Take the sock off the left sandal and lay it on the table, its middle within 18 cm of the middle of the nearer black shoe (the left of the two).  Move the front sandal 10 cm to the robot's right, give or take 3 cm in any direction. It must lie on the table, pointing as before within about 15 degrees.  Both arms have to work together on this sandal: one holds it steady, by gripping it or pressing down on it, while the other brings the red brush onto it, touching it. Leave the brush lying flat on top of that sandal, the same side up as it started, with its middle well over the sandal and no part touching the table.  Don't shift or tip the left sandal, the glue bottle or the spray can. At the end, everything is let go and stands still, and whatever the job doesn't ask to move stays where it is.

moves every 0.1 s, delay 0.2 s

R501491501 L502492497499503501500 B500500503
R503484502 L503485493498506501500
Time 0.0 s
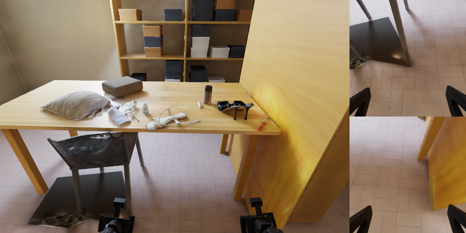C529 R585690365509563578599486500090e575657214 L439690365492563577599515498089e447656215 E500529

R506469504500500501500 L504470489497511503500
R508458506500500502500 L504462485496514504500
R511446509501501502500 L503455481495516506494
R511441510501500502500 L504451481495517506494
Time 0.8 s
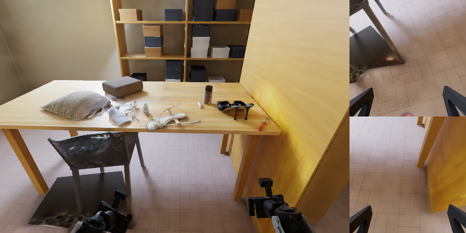C529 R589662368506563578600491499090e582655221 L446666356512570570590521463082e421650214 E500529

R520429508497500501500e625435533 L511440481497518508495e511493510
R522420510496501501500e629429542 L520441477496522506500e486489516
R520432507496500501491e614434537 L510454486499515505500
R521425507494500501491e613424543 L501452490501513507500e472485517
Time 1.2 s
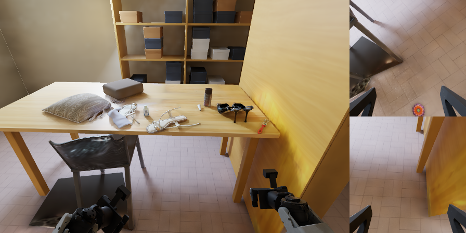C529 R588654375504562578600494500090e601651229 L448655350521576562577526442075e417649216 E500529

R524416508493501501500e611414548 L504454487500516507500e467481519
R523427506493501500490e598418542 L503467492501511505495
R526418508492501501490e591414546 L503463493502511505495
R523433505493501500494e578420537 L503479494501507503500e496495510
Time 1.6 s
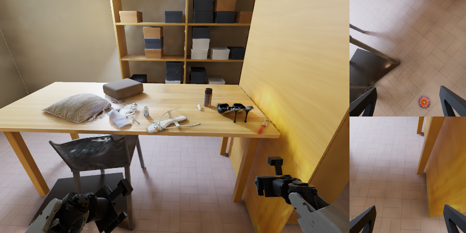C529 R590642377502564577600496501078e620641237 L451638344527578556562531427073e408645222 E500529

R526425507492502500500e569419539 L506468489501512505500e490491515
R527423508491502501488e563415540 L509457489502515505500
R528420510491502501488e556413540 L511447484502519507500
R526430510493502501487e545424532 L504448489505516507494
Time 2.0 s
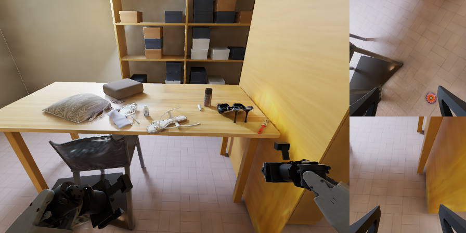C529 R593628379500568573600498501067e637625247 L453628341530580551549533419069e402640227 E500529

R522442508494502501495e536434525 L505456490504515506494
R520455506495502501500e528444518 L507465490502513504500e472469519
R516467505497502500500e523455511 L506471492502511504500e471467516
R512478504e517465505 L501474494503508504500
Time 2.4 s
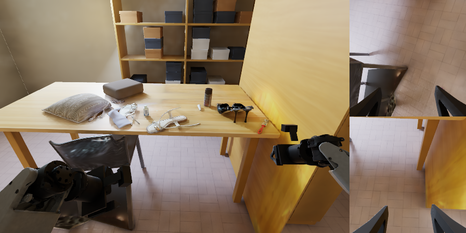C529 R597612381499573568600500501051e648608255 L457611336535581546527539412063e391631237 E500529

R508489502 L500477496503506504500
R504496501 L503483495502506502500e483477507
R499502499e509481499 L504486495501506501500e480475505
R498502499e511476499 L498490498501503502500
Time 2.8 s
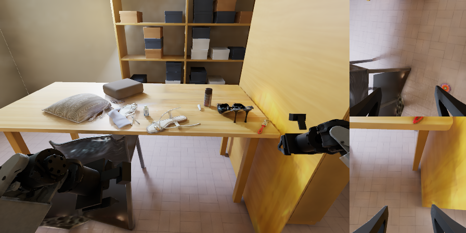C529 R602604383502573568600498499051e655596258 L458602333536582544515542410063e383622241 E500529

R502495500 L498491500501502502500
R509485504503502499500 L502492498501503501500
Re508479500 L503491497501503500500e487481501
R496510497e510475499 L503490497501503500500e484477501
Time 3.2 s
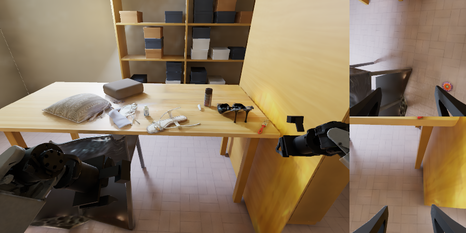C529 R601604383501574568600500499051e657592257 L458599332537582543511543410063e378615243 E500529

R499502498 L499490497501503502500
R507485504 L498492500
R504493502 L501495499
R497510497 L501498499
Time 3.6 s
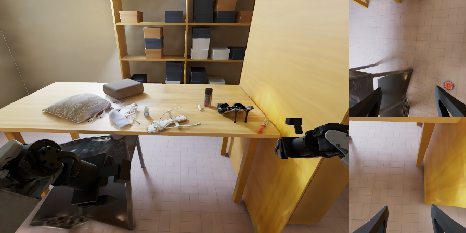C529 R600606382500574567600500500051e658588257 L459597331537582543507543410063e374610243 E500529

R497509497 L501498499
L501498499
R500497501 L502498499
R499497500 L501498499
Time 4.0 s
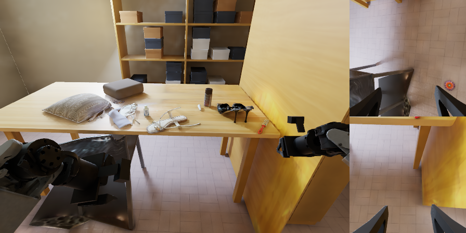C529 R601607382502574567600499499051e659586257 L459596331537582543507544410063e374609243 E500529

L501498499
hold
hold
hold
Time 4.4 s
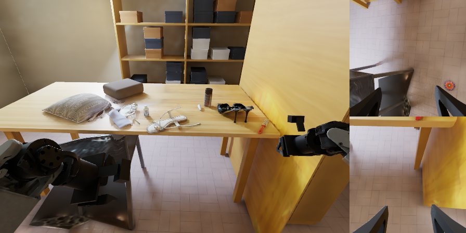C529 R600606382501574567600500499051e659586257 L459596331537582543506544410063e374609244 E500529

hold
B505502497
B509505495
B513508494
B516510494
B517511493
B517511493
B517511493
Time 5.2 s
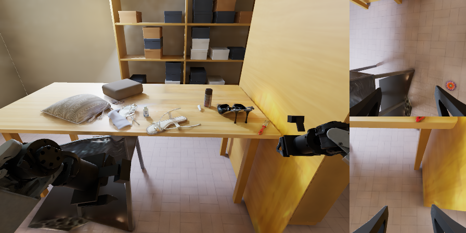C529 R604605379502574567600500498051e661585253 L463595329538582542505544410063e376608243 E500529

B517511493
B517511492
B517511492
B517511492
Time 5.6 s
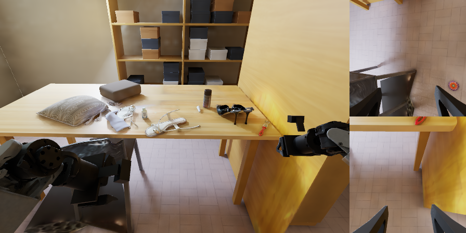C529 R605608381501574567600500498051e662588256 L463598331538582542505544410063e377611244 E500529

B517511493
B517511493
B517511493
B517511493
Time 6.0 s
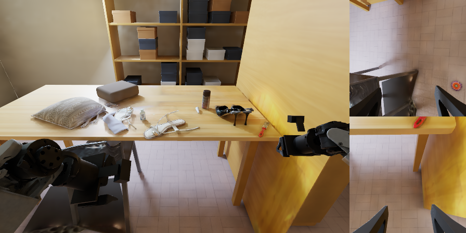C529 R606606381501574567600500499051e664587256 L464597330538582542506544410063e378610243 E500529

B517511493
B517511493
B517511493
B517511493
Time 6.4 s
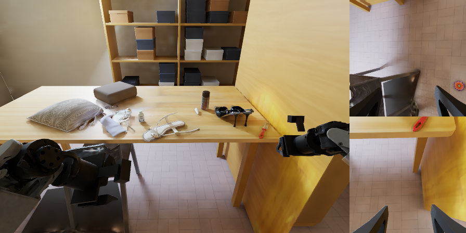C528 R604605380501574567600500499051e663586255 L463596328537582543506544410063e378609240 E500529

B517511493
B516511493
B516511492
B516510492
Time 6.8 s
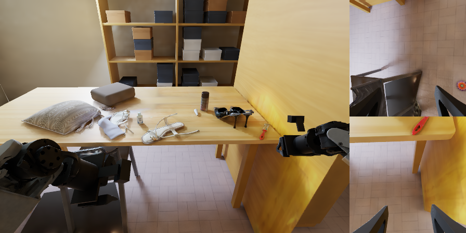C529 R605607378502574567600500497051e662588252 L463598329538582542504544410063e376611243 E500529

B517510492
B517511493
B517511493
B517511493
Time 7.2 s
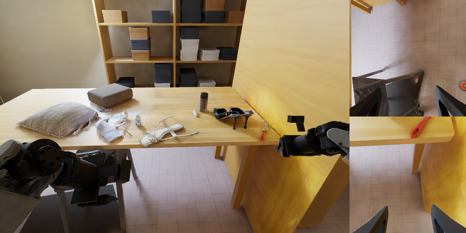C529 R605607376503574567600500496051e660588249 L462598328539582542504544410063e375611243 E500529

B517511493
B517511493
B517511493
B517511493
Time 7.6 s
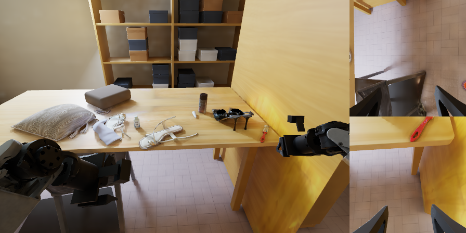C528 R605605380501574567600500499051e663585254 L463595329538582542506544410063e378608241 E500529

B517511493
B517511493
B517511492
B517511493
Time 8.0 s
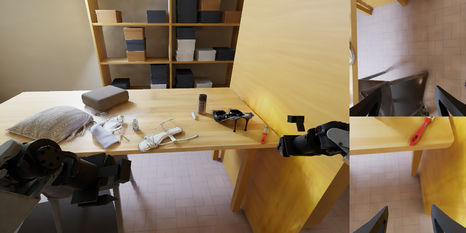C529 R605606380502574567600500498051e662587254 L463597330538582542505544410063e376610244 E500529

B517511493
B517511493
B517511493
B517511492
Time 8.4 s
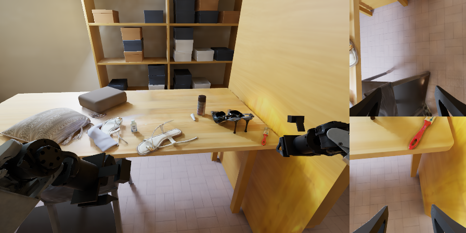C529 R605606380502574567600500498051e662586254 L463596329538582542505544410063e377609243 E500529

B517511492
B516511493
B516511493
B516511493
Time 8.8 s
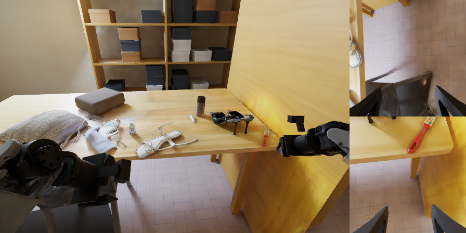C530 R603610377502574567600500498051e660590251 L461600327538582542505544410063e374613241 E500529

B517511493
B517511493
B517511493
B517511493
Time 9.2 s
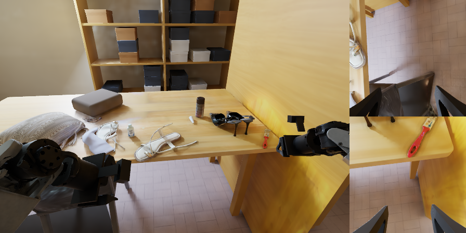C529 R604606377502574567600500498051e661586252 L462596327538582542505544410063e375610241 E500529

B517511493
B517511493
B517511492
B517511492
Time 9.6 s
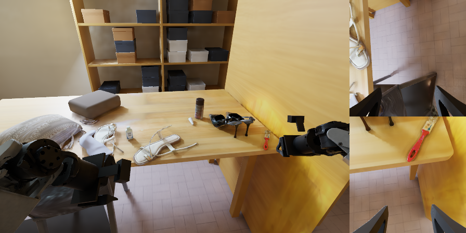C529 R604604376501574567600500498051e662584251 L463595326538582542505544410063e377608239 E500529

B517511493
B517511493
B517511493
B517511493
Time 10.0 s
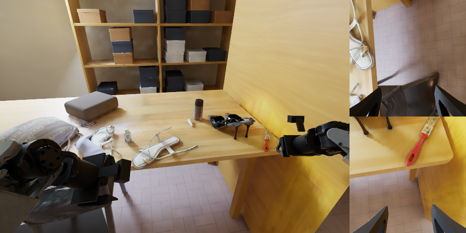C529 R604604377501574567600500499051e663585252 L463595326538582543506544410063e378608238 E500529

B516511493
B516511493
B516511493
B517511492
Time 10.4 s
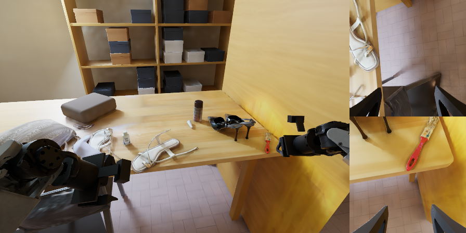C529 R602605377502574567600500497051e658585250 L460595328539582542504544410063e372608243 E500529

B517511492
B517512492
B517512493
B517512493
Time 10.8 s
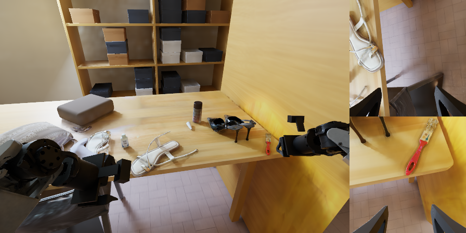C529 R599604382501574567600500499051e657584256 L458594331538582542505544410063e372607244 E500529

B517511493
B517511493
B517511493
B516511493
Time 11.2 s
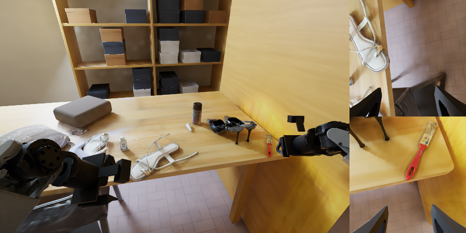C529 R605607380502574567600500498051e662587254 L463597330538582542505544410063e377610244 E500529

B516511493
B516511493
B517511493
B517511493
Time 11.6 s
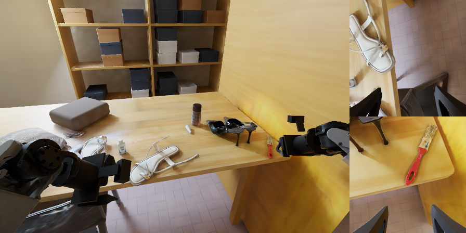C529 R601606382501574567600500499051e659586257 L459596331538582542506544410063e374609244 E500529

B517511492
B517511492
B517511492
B517511493
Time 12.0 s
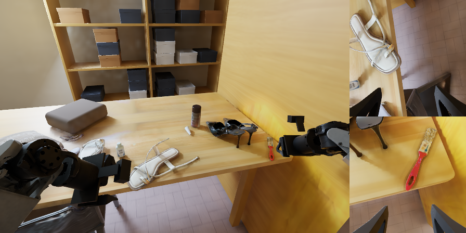C529 R603605380501574567600500499051e662586255 L462596328537582543506544410063e377609241 E500529

B517511493
B516511493
B516511493
B516511493
